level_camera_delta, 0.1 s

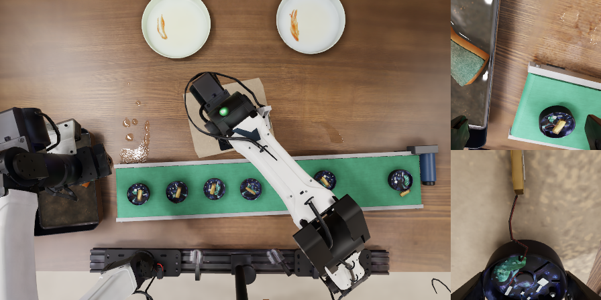R 7 713 64, -1 100 0, 24 0 -97, 56. L -301 611 -32, 0 100 -1, 95 0 31, 82. Camera 749, 0 100 1, 100 0 0

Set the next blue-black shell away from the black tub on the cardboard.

R502512497498496498489 L500500500500500500501
